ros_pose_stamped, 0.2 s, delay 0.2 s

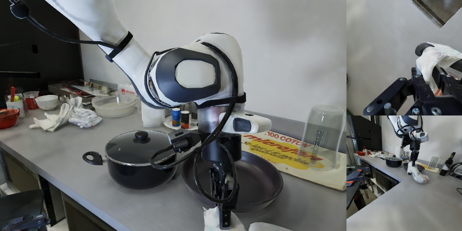R 558 -227 150, -11 -32 -94, 31 89 -34, 24. Camera 329 -525 499, 36 86 -35, 92 -39 0
pose: {position: {x: 0.5582, y: -0.2270, z: 0.1499}, orientation: {x: -0.164, y: -0.971, z: 0.171, w: 0.027}}
gripper: {position: 0.0241}

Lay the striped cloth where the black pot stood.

pose: {position: {x: 0.5642, y: -0.2320, z: 0.2587}, orientation: {x: -0.165, y: -0.971, z: 0.171, w: 0.028}}
gripper: {position: 0.0003}
